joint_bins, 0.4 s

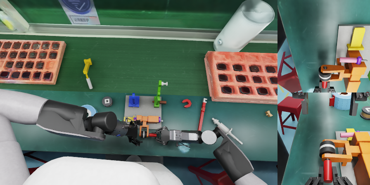R joints -32 55 -12 -108 16 -14 54, 185 -109 62, 2 89 -46, 100 -3 0, 15. L joints -80 39 104 -133 101 -51 -9, 187 -35 150, -3 -50 -87, 100 -1 -3, 69. Camera 142 -32 841, 33 1 -94, 4 -100 0

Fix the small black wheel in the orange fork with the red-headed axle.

129 127 127 127 127 130 127 0 128 128 128 128 128 128 128 254
